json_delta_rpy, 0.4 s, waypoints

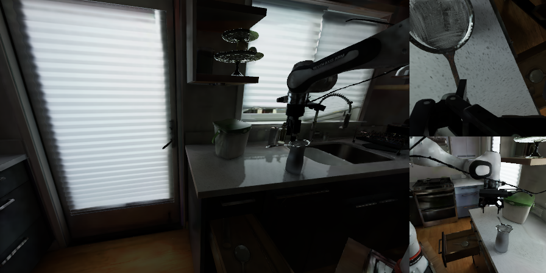R 453 -237 220, -1 -4 -100, -61 79 -2, 89. Camera 137 550 437, 76 -58 -29, -60 -80 2

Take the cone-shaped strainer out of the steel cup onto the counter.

{"arm": {"position": {"x": 61.9, "y": -32.0, "z": 0.1}, "rotation": {"roll": -0.3, "pitch": 3.0, "yaw": 13.7}}}
